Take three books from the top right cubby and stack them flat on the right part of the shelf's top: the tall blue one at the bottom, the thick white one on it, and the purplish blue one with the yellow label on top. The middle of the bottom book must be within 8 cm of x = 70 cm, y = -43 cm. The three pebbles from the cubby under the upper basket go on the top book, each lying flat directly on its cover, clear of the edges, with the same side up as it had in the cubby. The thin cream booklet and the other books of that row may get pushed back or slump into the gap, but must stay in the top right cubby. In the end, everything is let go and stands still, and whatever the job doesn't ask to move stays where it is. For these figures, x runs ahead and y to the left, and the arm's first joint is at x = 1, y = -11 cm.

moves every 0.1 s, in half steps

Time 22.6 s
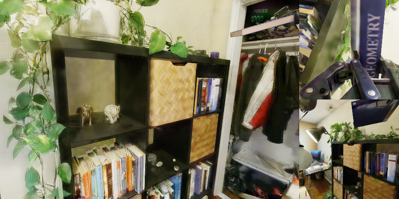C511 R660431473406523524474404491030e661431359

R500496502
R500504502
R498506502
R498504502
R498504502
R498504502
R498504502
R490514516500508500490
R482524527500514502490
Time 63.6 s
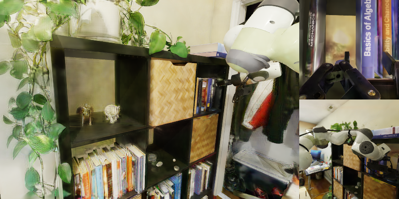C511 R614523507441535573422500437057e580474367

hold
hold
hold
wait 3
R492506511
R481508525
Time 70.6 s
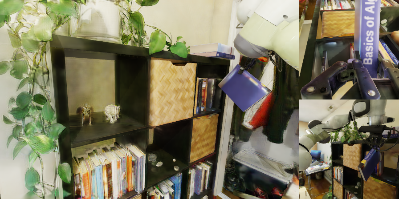C511 R637500472465592519419481444025e590461368

R558380457473508547490
R554378456473508549490
R550376456471508549490
R543370461473508549490
R536368468473508547490e666408485
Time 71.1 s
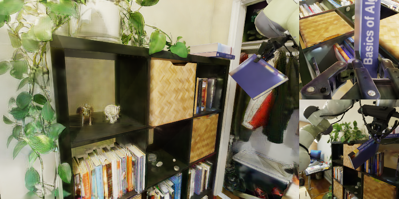C511 R649484462440580507426449455025e611445373

R525358478473508547490e672416470
R516348485473508549490
R505332495475508550490
R502320500477510550490
R496356503483508537490e640464447
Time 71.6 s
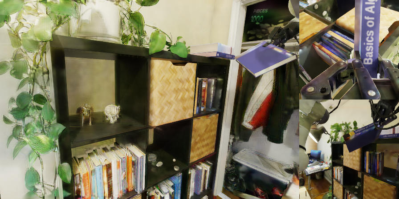C511 R654464459421561502441425470025e637434369

R491348505485508537490e635472441
R485342508484510541490
R484334516482514543490
R487324518481516547490
R487338518484516543490
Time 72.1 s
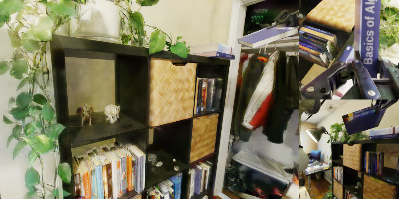C511 R655442459409541504459410483025e655431361

R486354516486512539490
R482394515492508526490
R478424515494506515490e516502496
R476446516497504509490
R474456518497504505490
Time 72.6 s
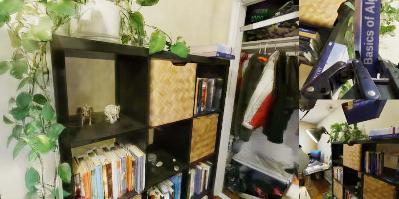C511 R656431458405530505470405488025e662431358

R474460518
R476460518
R482464515
R489476510
R497488505
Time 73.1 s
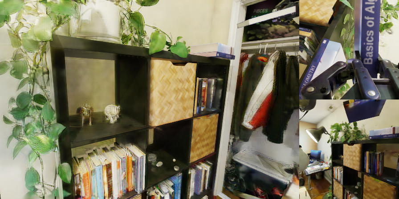C511 R653426461404529506471405489025e662431359

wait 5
R500504500
R498504500
R498504500
R492510517501506504490
R489516534499514506490
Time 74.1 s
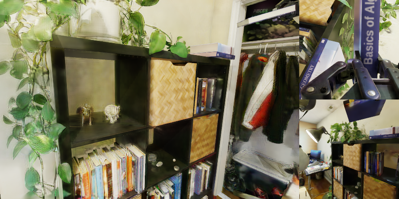C511 R653425461404526507473404489025e661431359

R481528561500526512490
R478540582498534512490
R481544574499532506490e410500521
R480550580499534504490e412502517
R478546580499536506490
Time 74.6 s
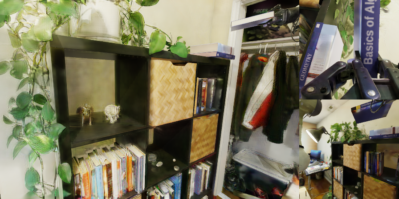C511 R649429474404517522481402495025e649431362

R482536569501532508490
R483538573501534510490
R481540578501536510490
R486534567501534510490
R484536569499536510490
